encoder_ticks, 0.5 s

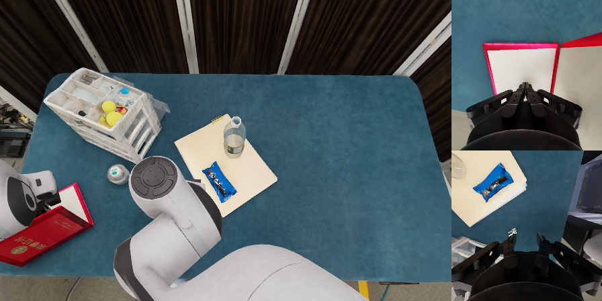R joints 20 5 26 -140 7 150 86, 346 122 140, 0 14 -99, -100 3 0, 48. L joints -3 19 33 -145 -5 153 50, 349 492 28, -18 6 -98, -87 -48 13, 2. Camera 237 -28 856, 35 -1 -93, -2 -100 0
2277,2104,2340,450,2130,3759,3029,48,2009,2262,2418,396,1993,3793,2612,2

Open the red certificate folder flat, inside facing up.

2277,2106,2340,453,2130,3759,3029,48,1963,2275,2432,199,1999,4256,2510,0
